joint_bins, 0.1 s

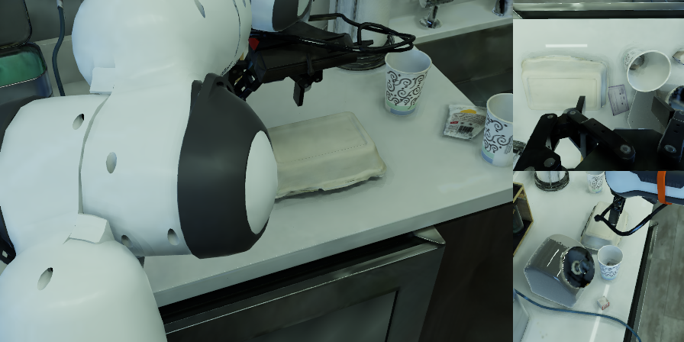R joints -5 20 -28 -91 14 115 -38, 605 -311 215, 11 1 -99, -4 100 0, 88. Camera -193 -38 859, 70 -22 -68, -30 -95 0

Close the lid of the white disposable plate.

done
